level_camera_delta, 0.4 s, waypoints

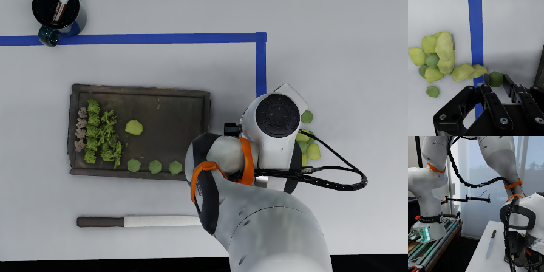R 110 1067 78, -1 100 -1, -100 -1 4, 30. Camera 1117, 0 100 7, 100 0 0

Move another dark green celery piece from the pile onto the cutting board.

R415500447501502499470
